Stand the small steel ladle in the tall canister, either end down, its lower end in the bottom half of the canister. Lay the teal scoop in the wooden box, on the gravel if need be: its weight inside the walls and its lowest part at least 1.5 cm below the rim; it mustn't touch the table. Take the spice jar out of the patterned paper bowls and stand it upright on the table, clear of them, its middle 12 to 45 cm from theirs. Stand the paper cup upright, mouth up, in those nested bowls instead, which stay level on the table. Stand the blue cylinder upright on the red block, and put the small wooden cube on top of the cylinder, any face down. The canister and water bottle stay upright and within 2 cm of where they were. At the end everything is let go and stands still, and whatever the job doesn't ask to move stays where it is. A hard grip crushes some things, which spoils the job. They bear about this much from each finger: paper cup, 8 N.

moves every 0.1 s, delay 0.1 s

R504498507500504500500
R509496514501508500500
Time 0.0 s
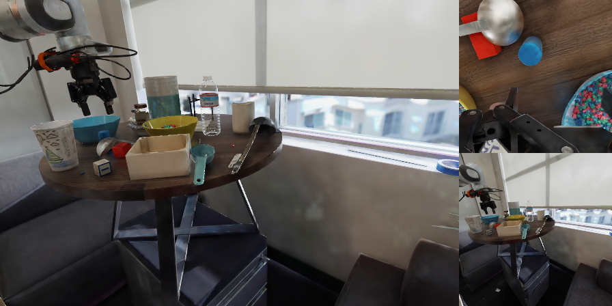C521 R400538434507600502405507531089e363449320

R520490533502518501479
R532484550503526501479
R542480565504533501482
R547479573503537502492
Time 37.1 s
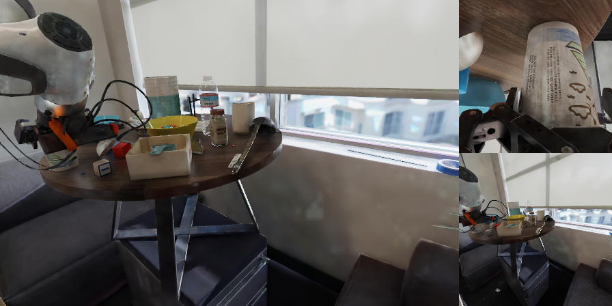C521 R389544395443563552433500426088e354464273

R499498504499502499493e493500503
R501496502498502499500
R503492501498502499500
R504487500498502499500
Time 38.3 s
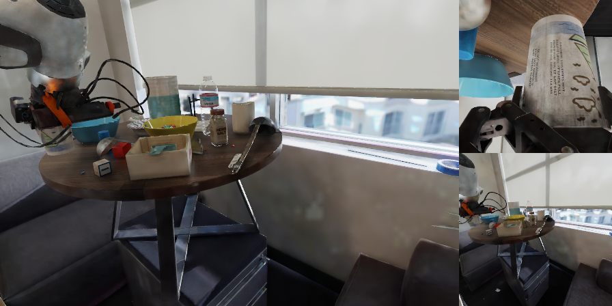C521 R389531397443563553433501426080e352466271

R500479495497502499500
R500487495497502499500e489503501
R500494495497502499500
R501497496497501499500
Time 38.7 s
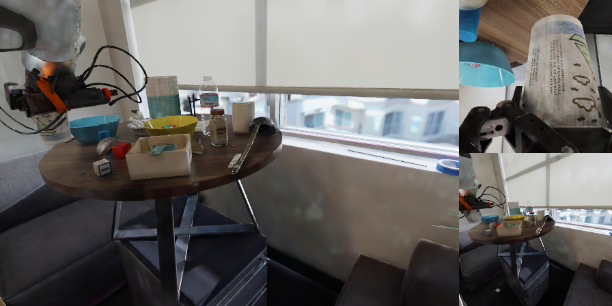C521 R389525397443562553432502426080e350467270

R501497496497501499500
R500497497497501500500
R501497497497501500500
R501498498
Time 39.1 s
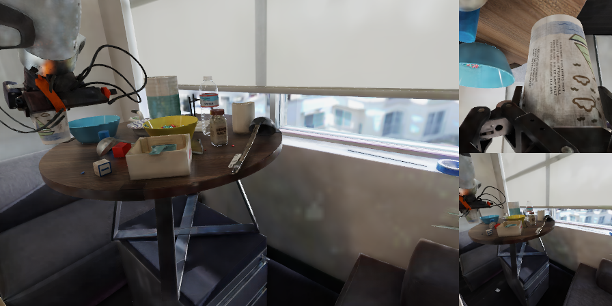C521 R389525396443563553432501427080e349467271

R501499498
hold
hold
hold
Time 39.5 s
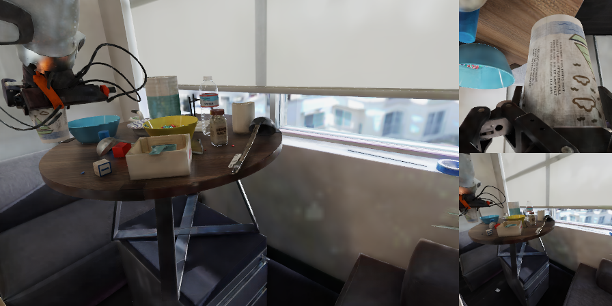C521 R389524396444564552432499427080e348467271

hold
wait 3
R504498510501503500500
R509496519501506500500
R519492542501513500500
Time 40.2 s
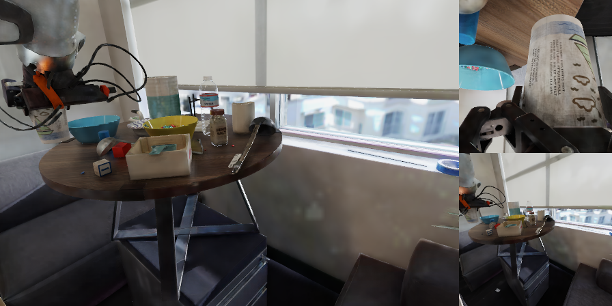C521 R389525396444565552431499427080e349467272

R527489562501519500500
R532491577500522500500
R535495584499523501500
R537500587499523501500
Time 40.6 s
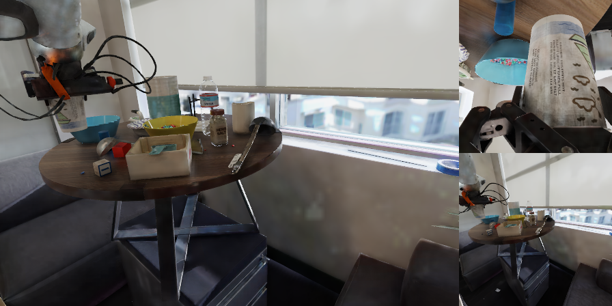C521 R396521410456564563419501441080e351463277

R538503588499523502500
R539505588499524502500
R540505589500524501500
R541507588500525501500
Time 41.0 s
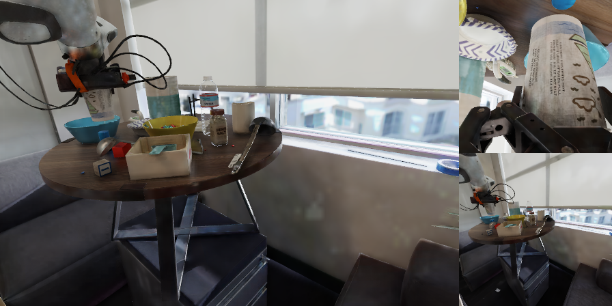C521 R406520433471564571408501462080e358454291

R541510588500525501500
R540519586500525501500
R539527584500524501500
R533535570500520501500
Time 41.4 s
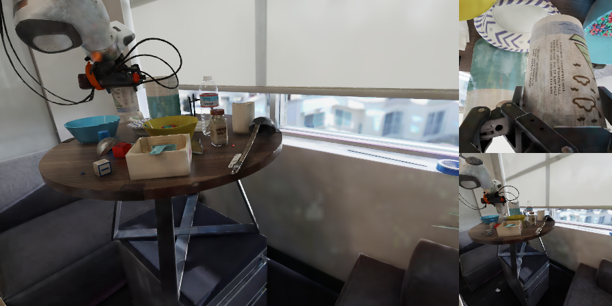C521 R415521455489564576401501485080e365449311

R528540556500516501500
R521542538500511500500
R515542524500508499500
R511536513501504497500
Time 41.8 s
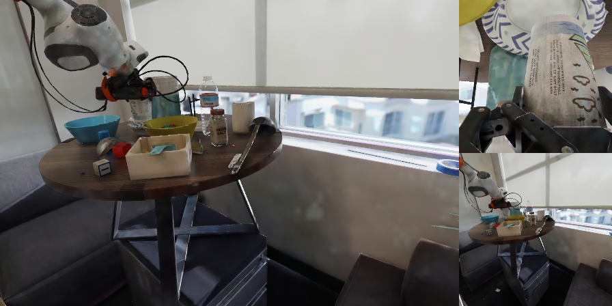C521 R421532470498565576400497499080e372449329

R508530507501503496500
R506519504501502496500
R505511502500501496500
R505505502500501496500
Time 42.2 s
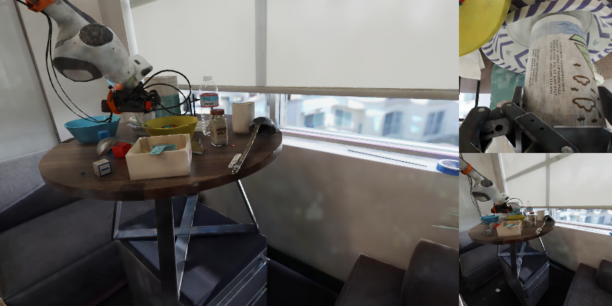C521 R422541473499565576400496501080e374450335

R505503501500501496500
R504503500500501496500
R504504500500501496500
R503505500500501497500
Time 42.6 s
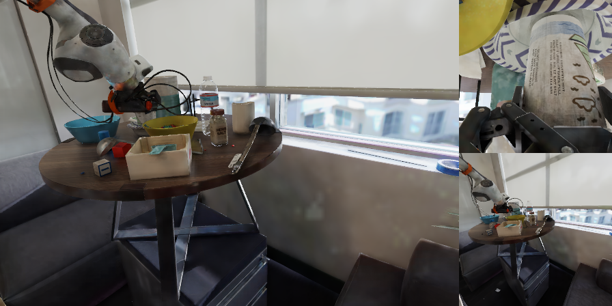C521 R423540473499564577400498501080e374451336

R502504500
R502503500
R502500500
R502499500
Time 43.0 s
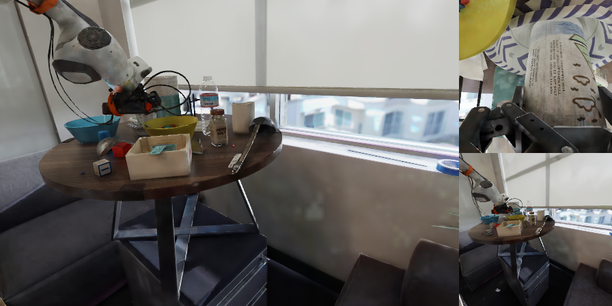C521 R423542473501565576400500502080e374451337

hold
hold
hold
hold
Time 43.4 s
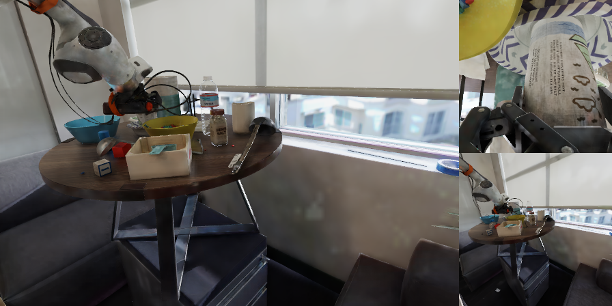C521 R424542473502564577400500502080e374451337

hold
R499501500500500500509
R500503500500500500509
R500503500500500500508
R500503500
R500499490
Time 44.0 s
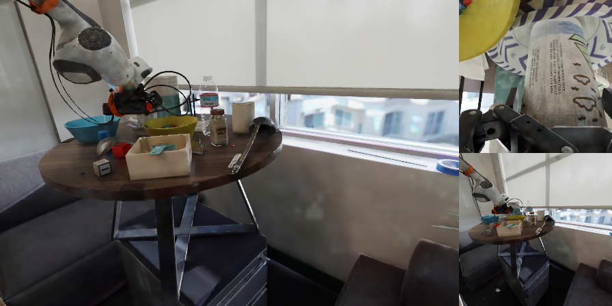C521 R423542473502564577400500502089e374451337

R499496480
R498490461
R496485443
R493482431499504501460
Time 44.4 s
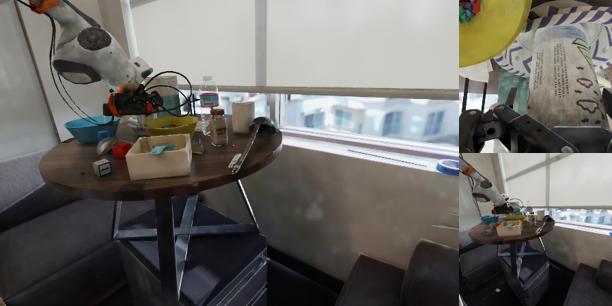C521 R425542470503564577400500503089e374450334

R491481426497509503460
R489486435496515506460
R489492445494520507460
R489498455494522507468
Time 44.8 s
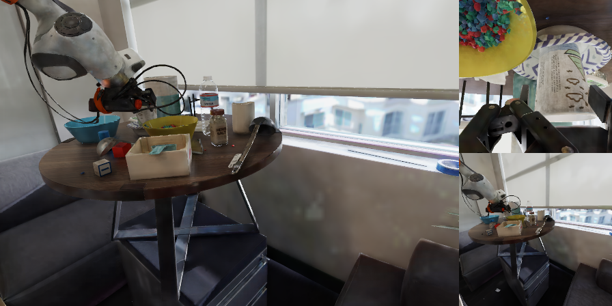C521 R426537455508566575401498512062e368449321

R492502461493524507477
R495504462493526507486
R499504461492528507500
R501504459492531508500
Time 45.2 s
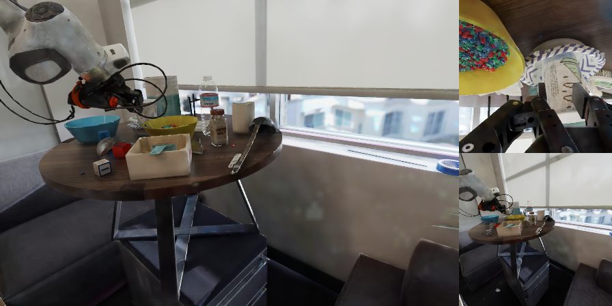C521 R424536448518571568406492534034e359449315

R500505456491532508500
R501506451489536509500
R502507447487540510500
R503508441485545510500
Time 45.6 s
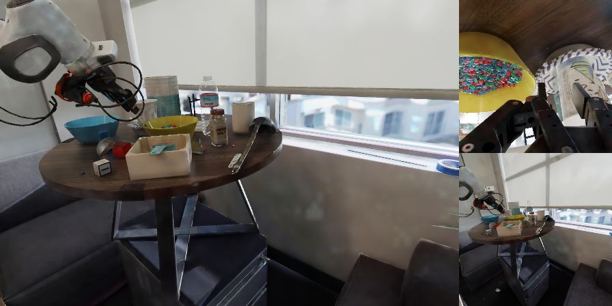C521 R423535441529577557421485559034e342453315

R505508437484549510500
R507506436484552510500
R508505436483554510500
R509505440484552509500e463530536
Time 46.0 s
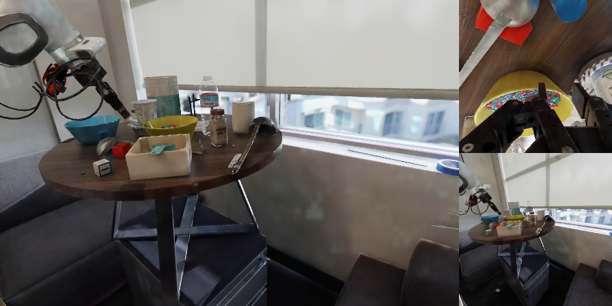C521 R422536428536587533454486588034e323462319

R510505444484549509500e478521538
R509505455487540506500
R509505463489531505500
R508506473491522502500
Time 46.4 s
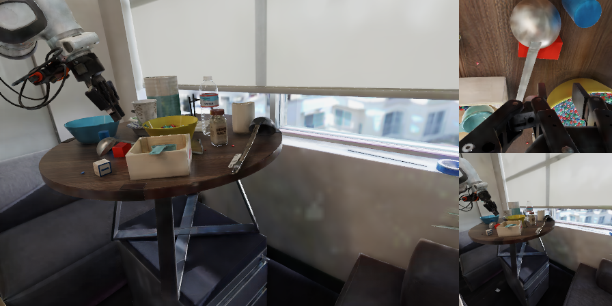C521 R423536417534593509492493599034e315468325

R507506478492515500500
R506507481493511499500
R505507482494509499500
R506507482494508499500
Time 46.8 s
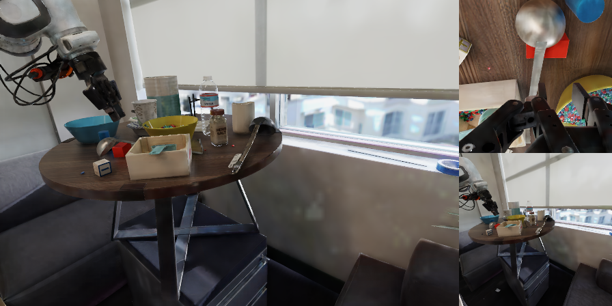C521 R423535415533594505501495600034e315468328

R506507483494508499500
R505506486495507498500
R504504490496505498500
R502501495498503499500
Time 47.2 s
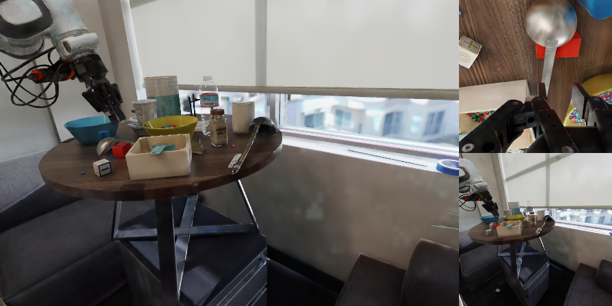C521 R425537412533594499507499600034e315469330

R500499498
hold
hold
hold
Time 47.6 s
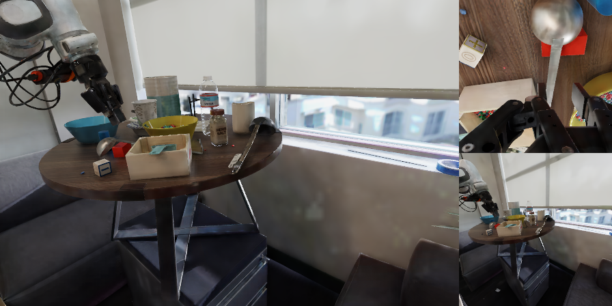C521 R425537411535594496509501600034e314470331

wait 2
R504512500
R508524500
R512537500
R517547500
R516545501
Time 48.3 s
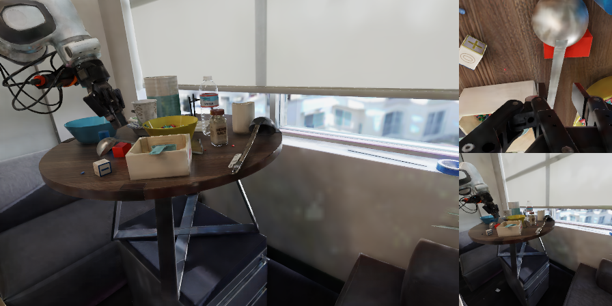C521 R426541410535594495509502600034e315469332

R513540503503499501500
R509530504503499501500
R507524505503499501500
R504517505503499501500
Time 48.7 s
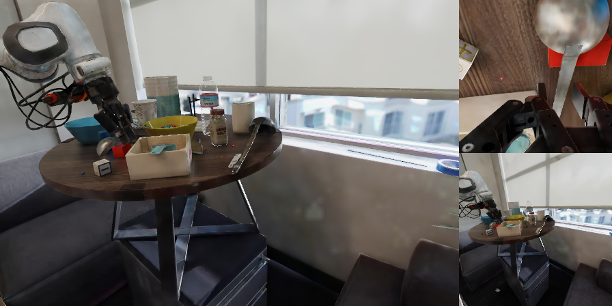C521 R430551409535594494509503600034e318467335

R503512505503499500500
R502508505504499500466
R501506504504499500466
R500505504503499500468
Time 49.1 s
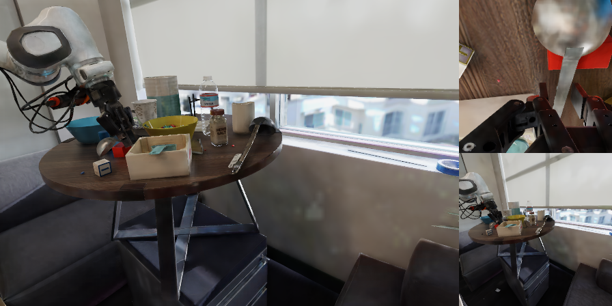C521 R431552409534594494509503600027e319467336

R500505503503499500478
R500504503503499500487
R500503503503499500487
R499495504503496502487
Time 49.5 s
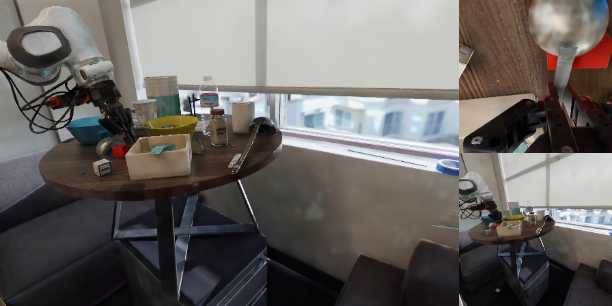C521 R431552410534594494509503600014e319467336

R498486505503493505490
R498480505503492506490
R496477505503493506490
R495485505503494505490
R495493505502495504490
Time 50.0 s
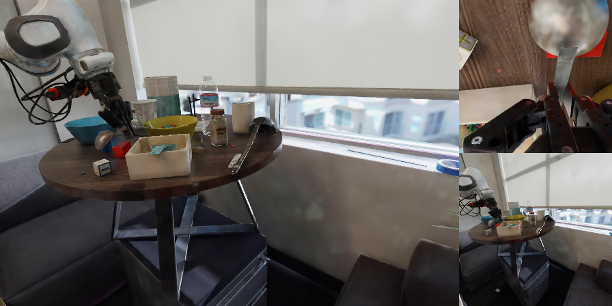C521 R431547410532595497506501600014e320466335

R495499504501495503490
R496501503501496503490
R496501503501496503490
R496501503501496503490
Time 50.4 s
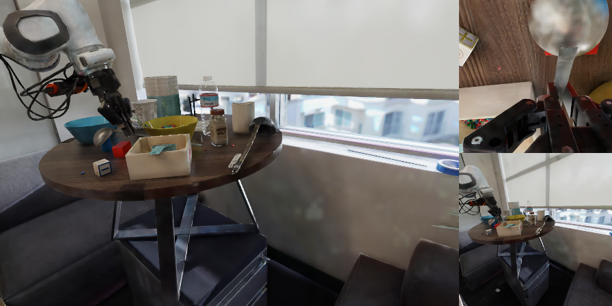C521 R431546410531595497505501600014e320465334

R497501503501497502490
R498501503501498502490
R499501502
hold
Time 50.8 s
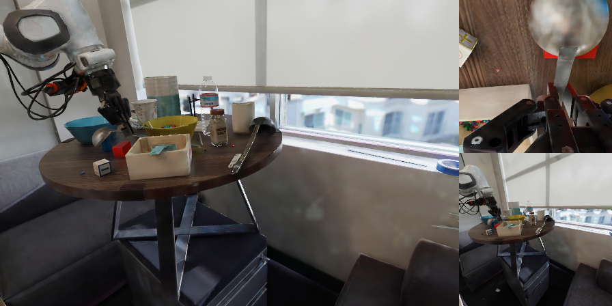C521 R430546411529596498502501600014e321465333

hold
hold
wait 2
R501490500
R501480500501500501490
